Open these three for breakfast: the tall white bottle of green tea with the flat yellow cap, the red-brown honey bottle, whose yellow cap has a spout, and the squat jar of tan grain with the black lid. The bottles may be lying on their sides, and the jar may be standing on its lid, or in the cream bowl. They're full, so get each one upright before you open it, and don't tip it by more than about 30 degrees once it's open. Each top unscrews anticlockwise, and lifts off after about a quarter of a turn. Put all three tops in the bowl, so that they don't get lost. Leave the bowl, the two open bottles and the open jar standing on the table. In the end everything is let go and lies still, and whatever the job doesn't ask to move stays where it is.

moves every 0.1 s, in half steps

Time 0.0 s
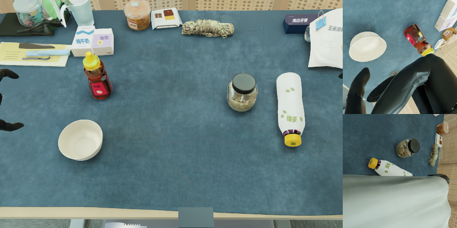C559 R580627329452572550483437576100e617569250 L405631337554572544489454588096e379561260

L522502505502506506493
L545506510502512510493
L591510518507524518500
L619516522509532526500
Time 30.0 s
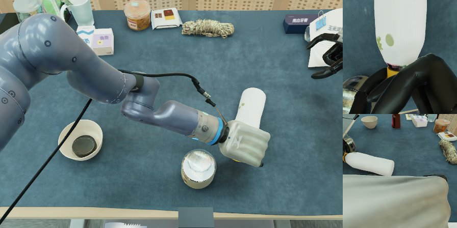C559 R580643372414550508509499600086e602561287 L532667320498600508594505467037e454566312

L539424526466484502490
L547428526466476498490
L553434527468468494490
L554440531470466491490
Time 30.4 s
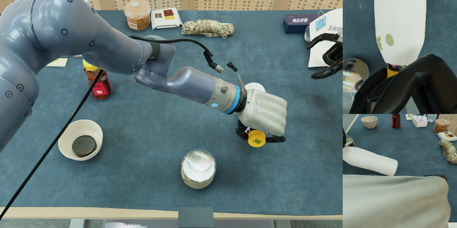C559 R580643372414550508509499600086e602561287 L541653324500598480599497486037e461558312

L552446536469462489490
L550450540471460489490
L546454542473460487490
L542456546475458487490
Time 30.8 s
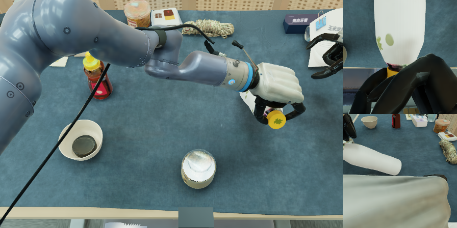C559 R580643372414550508509499600086e602561287 L550644332516591462598489516037e462557311

L534460548473456485490
L530462551473456483490
L523466553473456483490
L519468553475456483490
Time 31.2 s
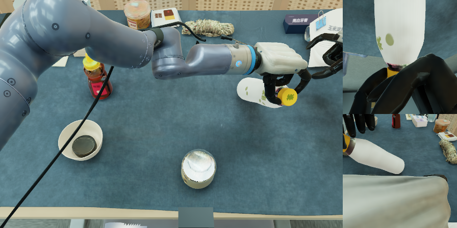C559 R580643372414550508509499600086e602561287 L556637342539580455586485548037e459559312

L511470554475456481490
L505472554471454479490
R476508501500496502500 L499474554471456477490
R452516502500492506500 L493476554471456477490
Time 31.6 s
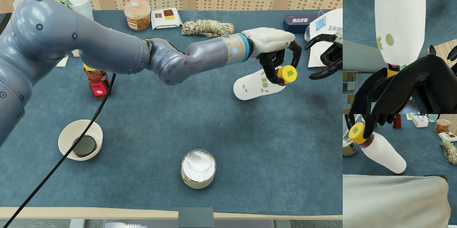C559 R577644372413549507508500600086e601563288 L556632354563565458564486575037e455562313

R406528507501482512500 L481478557473458475490
R376536510501476514500 L473480557471462473490
R392534505500478510500 L461484558473464471490
R426526502500484508500 L453488554475466471490
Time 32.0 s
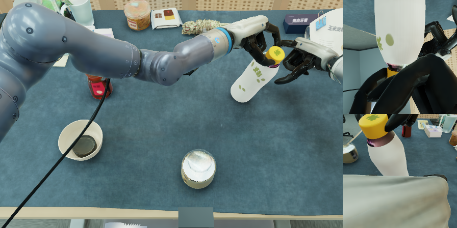C559 R557650374409541495494500600086e594572292 L550629365584544467540493592037e451566313

R468512502500494502500 L452494546479472473490
R488506499 L454498538481478473490
L465498526489488481490
L475498519493496488490
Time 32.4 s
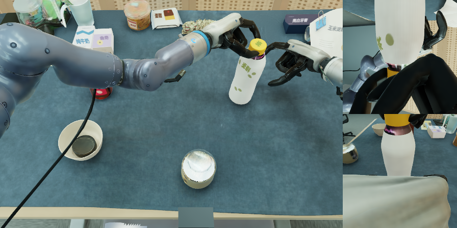C559 R554652373409542493492500600086e592574293 L541629371593526473527500596037e444572312

L489496513498498494490
L496496508
L500496504
L500496502
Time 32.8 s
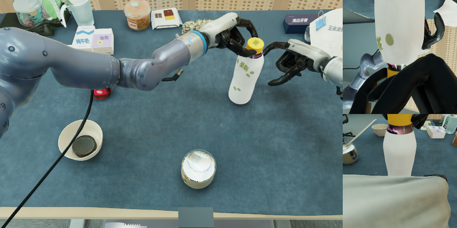C559 R554651374409541493492500600086e592574293 L541629372593524474527501596037e443573312

L500496504
L500496504
L500496504
L500496502
L500496502
L500496502
L500496502500500500537
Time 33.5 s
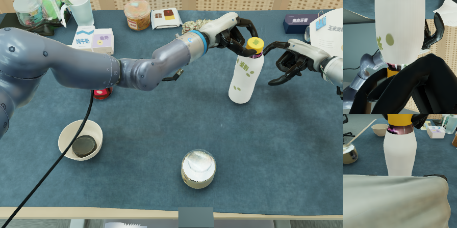C559 R554651374409541493493500600086e592574293 L541629372593525474527500596038e443573312

L500496502500500500537
L500498500500500500525
L500508494498502502506
L500508494
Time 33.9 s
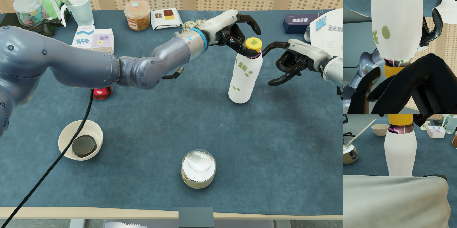C559 R554651374409541493493500600086e592574293 L541628373594524474526500596062e443573312

L500506496
L500504498
hold
hold
R492502500500496500500 L500502500502502508500
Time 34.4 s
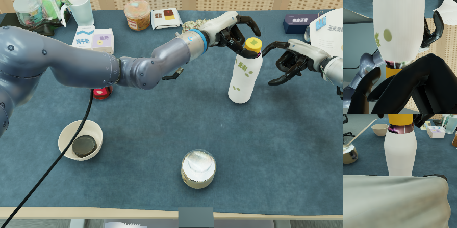C559 R554651374409541493492500600086e591574293 L540629373593526474527500596062e443571312

R486504499 L498500500507504514500
R470512495500492500500 L498496500511510527500
R458516494500490502500 L496496500514514541500
R452520492500492498500 L498490500516514545500
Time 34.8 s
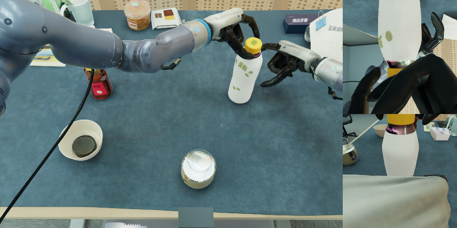C559 R548654374409541489488499599086e588577294 L539629372582549470535499594062e447561314

R454522492 L496492500516514545500
R466514494 L498494500512512533500
R478508495 L502494502509508522500
R490504498500500502460 L500498500504504510460
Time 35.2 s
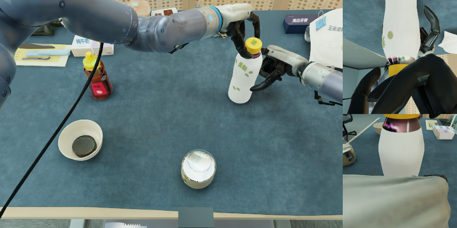C559 R542656373410541489487500599078e587578294 L539629372567568470541500591054e456548313

R492502498500500502460 L500496502500500502460
R498502498500498500460 L498498502500500500460
R500502498500498500460 L500500500500500500468
R500502498500500498460 L500500500500500500468
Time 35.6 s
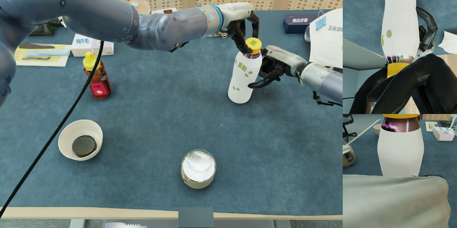C559 R542656373409540488487500599063e586579294 L539628372566568469542500591037e456548313

R500502498500500498460 L500498500500500500468
hold
hold
hold
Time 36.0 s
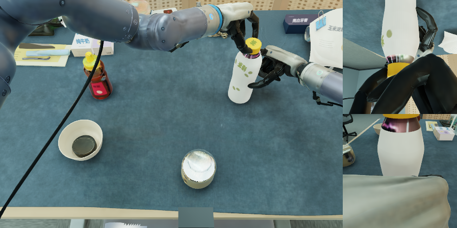C559 R542656373409541488487500599063e587578294 L539628372566568469542500591037e457547313

hold
R500498498500508500490 L500498500500494500490
R500496498500516500490 L500494500500486500490
R500496496498532502490 L500494502502474500490
R500496496498542504490 L502494502502464500490
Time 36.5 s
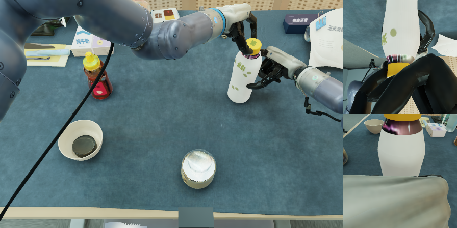C559 R542656372410544502501497600063e591577292 L539628372570568478529501596037e465543309

R500496494494550510490 L502496502502460500490
R500496496496552510490 L502496502502460500490
R498496496496552510490 L502496502502460498490
R500496498498550508490 L502496502502462498490
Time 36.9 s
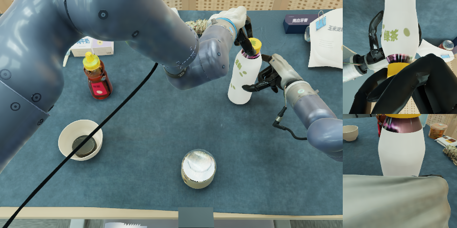C559 R541656371415542531534499594063e591581290 L539628372573569499500501600037e480541300

R500496500500550504490 L502496502502462500490
R502496500502550502490 L504496502502460498490
R500496498502550504490 L504494502500458498490
R498496498500548502490 L500494500500458498490
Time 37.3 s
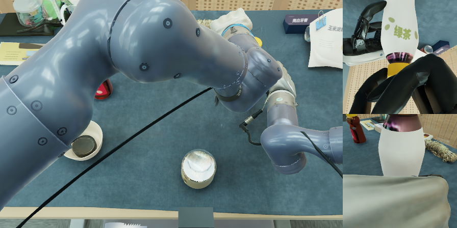C559 R541656370430541558564500577063e580589291 L539627372569569520472500596037e489546294

R500496500500538502490 L500492500500468496490
R500496500502526502490 L502494500500480498490
R502496502502512500490 L500496500500490500490
R504496502
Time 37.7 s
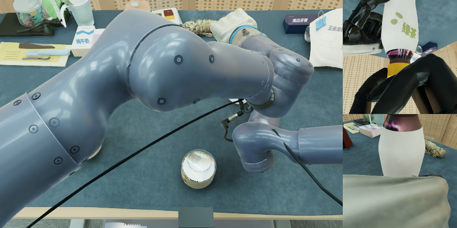C559 R541656370439541568574500567063e572594292 L539626372567569528461500592037e492551291

R504496502
R504496502
R504496502
R504496502
R504496502
R502496502
R502496502
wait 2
L500494500
L500488500
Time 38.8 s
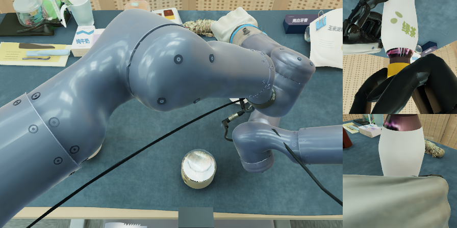C559 R541656370439541568575500567063e572594292 L539625372567569529460500592037e491550291

L498470500
L496458498
L451462482
L406478466498500502490
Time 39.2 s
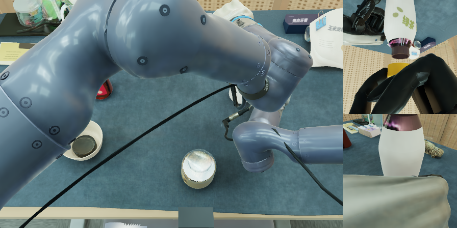C559 R541656370440541568575500566063e572594292 L533619369568568529460501592037e488540292

L374494464491500520490
L374498470487498531490
L377506474486494533490
L378512472483494531490
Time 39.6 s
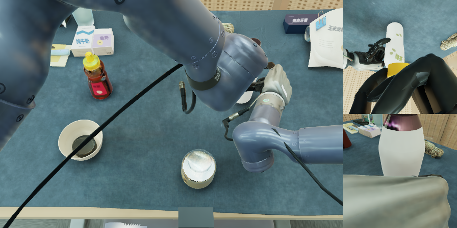C559 R541656370440541568575500566063e572594292 L507620363550583523458500591037e480527295

L380520468481494531490
L380524466482494533490
L384530464484494533490
L384534462484492533490
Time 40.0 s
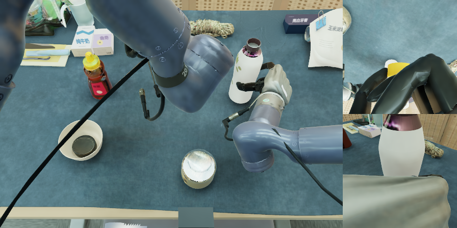C559 R541656370439541568575500566063e572594292 L483625356528595513455501589037e474525299

L384540460483494531490
L386546459485494527490
L388552457487496525490
L392554455489498521490
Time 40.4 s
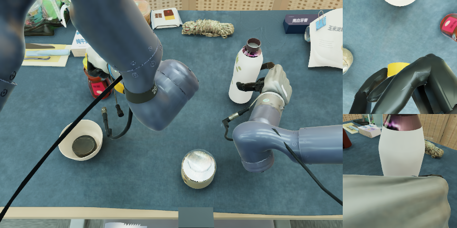C559 R541656370439541568575500566062e572594292 L460634348509599505452500588037e471531303

L396562451491498516490
L397566449493498514490
L411578446492500510490
L425586446494500508490
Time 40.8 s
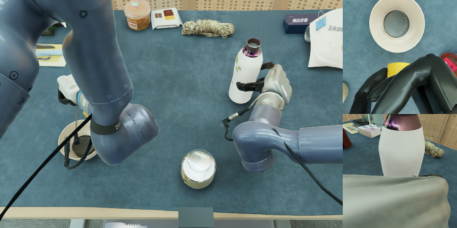C559 R541656370439541568575500567062e572594292 L442649338502600502450499587037e469543308

L450572456494500504490
L470552469
L489524488
L496508494
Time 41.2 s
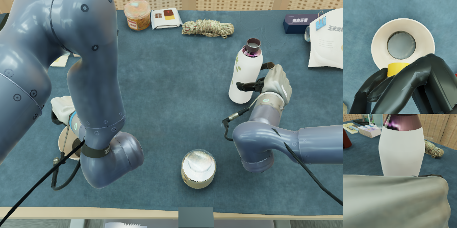C559 R541656370439541568575500567062e572594292 L436657333500600499451501587037e469553309

hold
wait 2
R500504500 L498508500
R500506500 L498516500
R502504500500502500535 L498532498
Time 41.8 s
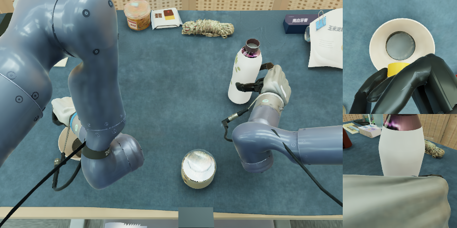C559 R541656370439540568575500567063e571594292 L436660333500600500451500587037e468556309

R502502500500502500535 L500544500
R502502500498500500525 L500538498
R502506498498500500507e496488510 L500526498
R502506496e495488512 L498514498500500500516
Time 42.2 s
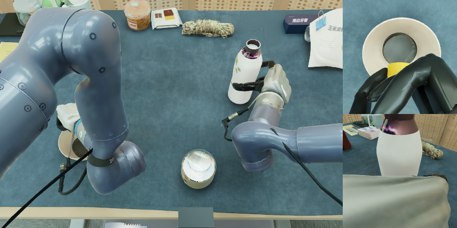C559 R541656371439539569575499566086e571593293 L436666333500600500450500587037e468561309

R502508496 L500506498500500500516
R502504498 L500502498500500500511
hold
hold
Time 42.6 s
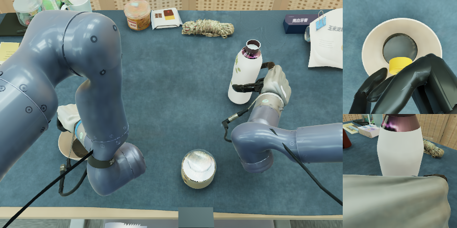C559 R541656370439540569575500566086e571593293 L436666333500600500451500587041e468562309

hold
hold
hold
R514492489 L498482502
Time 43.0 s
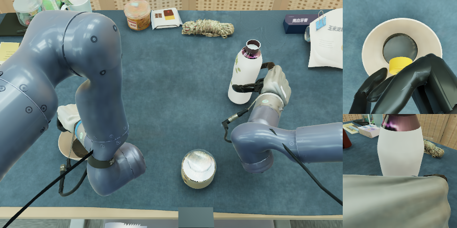C559 R541656370439540569575500566086e572592293 L436666333500600500450500587041e467561309

R523486477 L498462504500502498500
R533476444500494500500 L486450541511508475540
R536468416500486500500 L471448571520512453540
R497484398500466500500 L450456579520514449519
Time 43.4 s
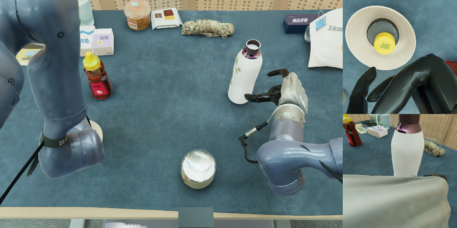C559 R546651357434540563569499572086e582589290 L433657344525596510457502590077e454552313

R451500392500446502500 L452466578519514447505
R417512402500436502500 L450470581521514445500
R410514418500436502500 L448470587523514447500
R390514453500448502500 L446472587524514449500
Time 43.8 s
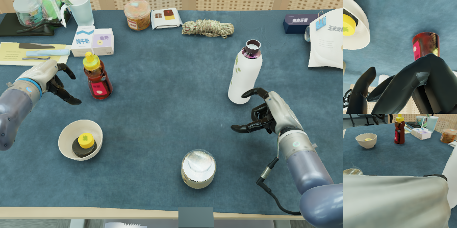C559 R530653340413538531534500594086e589586289 L426650362564574520467503594078e423550312

R377516484500462500500 L448472587524514449500
R401510513500480502500 L459482562516512463500
R437506529e467512512 L468490542511510479500
R475502523e486508503 L489498519506506490500
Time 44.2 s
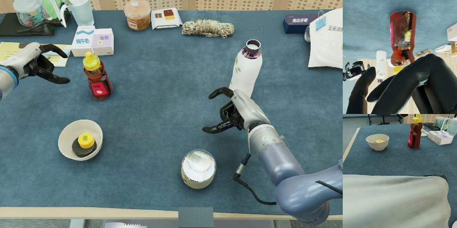C559 R513655342410538520521500598086e581587293 L419646373582553521475500597078e408558305

R490498506 L494502504
hold
hold
hold
L506504504
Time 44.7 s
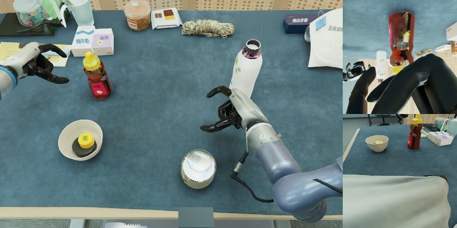C559 R513655343409537520521500598086e581587293 L419647374582553521475500597078e408559305

L512508505
L526516509
L539522512
L547526512
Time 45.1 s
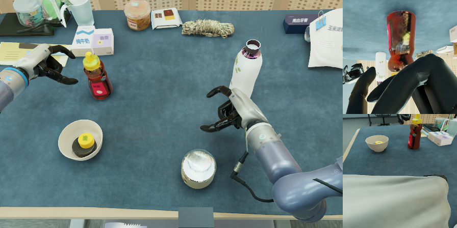C559 R513655343409537520521500598086e581587293 L425650375582553521475500597078e410562306

L545526512
L545526512
L543526512
L532520508
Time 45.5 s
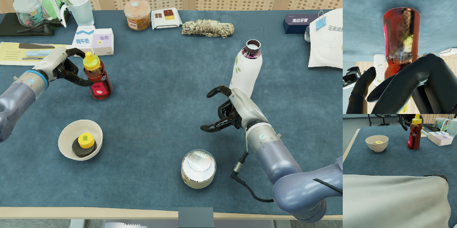C559 R513655343409537520521500598086e581587293 L433655378582553521475500597078e414566307

L520512505
L508506504500500500460
L504502502500500500460
L502500500500500500460
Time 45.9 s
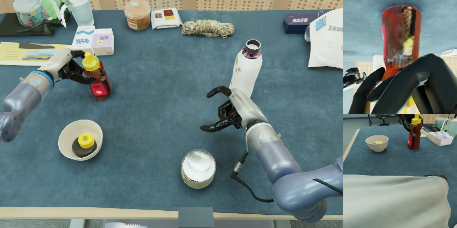C559 R513655343409537520521500598086e581587293 L435656378582553521475500597050e415568308

L502500500500500500460
L502500500500500500460
L502500500500500500460
R486506511500492500500 L504494498
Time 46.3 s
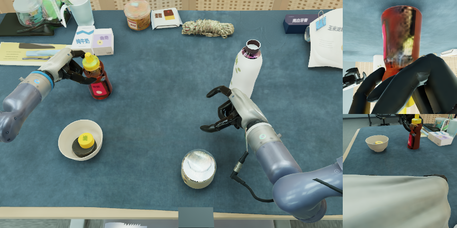C559 R512655343409537519520500598086e581587293 L435656378582553521475500597050e415567308

R473510519500482500500 L508488496
R448516543502464502500 L537488482500512500490
R429524560502450502500 L567488471502522498490
R423530564502444498500 L582488464504526498490
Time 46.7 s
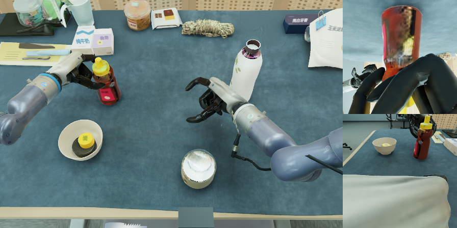C559 R500658352406533494494501600086e576583297 L444656372583554512485501599050e417565309

R423532562502442496500 L582488464504524498490
R442530543502456494500 L584490462502524498490
R463528528506468490500 L584490462502526498490
R480518509504484494500 L584488464504526498490
